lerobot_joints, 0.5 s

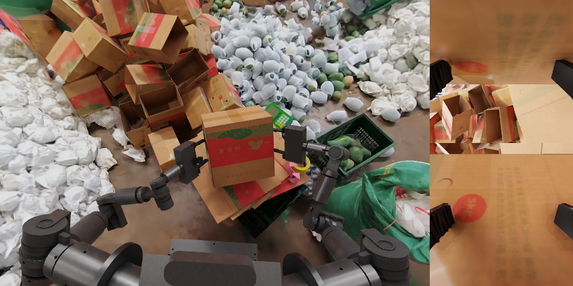R joints 130 -78 -65 -88 43 99 61, 599 -249 975, 44 76 -48, -59 -16 -79, 96. L joints 50 77 -27 -108 5 76 13, 516 70 976, 73 -53 -43, -59 -16 -79, 96. Camera -32 -8 2031, 49 2 -87, 6 -100 1
{"right_j1.pos": 129.9, "right_j2.pos": -78.2, "right_j3.pos": -65.4, "right_j4.pos": -87.7, "right_j5.pos": 43.1, "right_j6.pos": 99.1, "right_j7.pos": 61.5, "right_grip.pos": 100, "left_j1.pos": 49.5, "left_j2.pos": 77.4, "left_j3.pos": -26.9, "left_j4.pos": -107.7, "left_j5.pos": 4.9, "left_j6.pos": 75.8, "left_j7.pos": 13.4, "left_grip.pos": 100}

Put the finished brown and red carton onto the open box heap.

{"right_j1.pos": 136.1, "right_j2.pos": -77.2, "right_j3.pos": -67.2, "right_j4.pos": -84.0, "right_j5.pos": 36.2, "right_j6.pos": 108.2, "right_j7.pos": 72.9, "right_grip.pos": 100, "left_j1.pos": 44.8, "left_j2.pos": 78.3, "left_j3.pos": -35.8, "left_j4.pos": -102.5, "left_j5.pos": -15.8, "left_j6.pos": 75.4, "left_j7.pos": 17.5, "left_grip.pos": 100}
